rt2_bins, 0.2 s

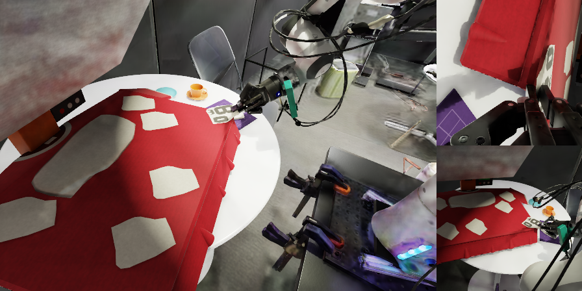R 538 -145 111, 58 65 -49, 34 36 87, 9. Camera 327 446 526, 29 -67 -69, -87 -48 10

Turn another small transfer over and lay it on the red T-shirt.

0 128 128 140 127 129 128 255
